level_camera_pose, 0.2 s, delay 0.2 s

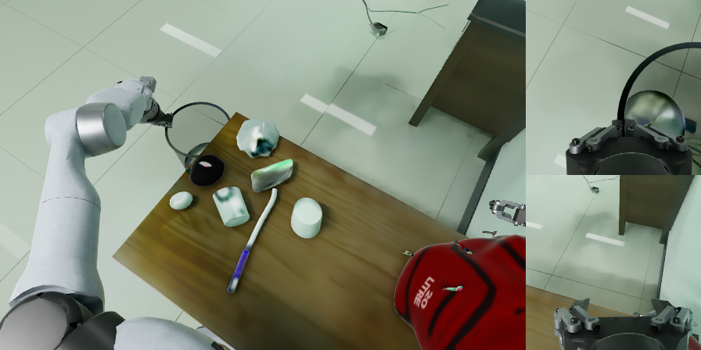R 531 707 285, 17 81 56, 95 1 -30, 90. L -329 1053 739, 11 94 32, 99 -6 -16, 4. Camera 980, 0 89 46, 100 0 0
R633677321517581556595501470090 L418763435511594532599494484004

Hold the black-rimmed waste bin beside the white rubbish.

R632677321517581556595501470086 L418763435512594532599493484000
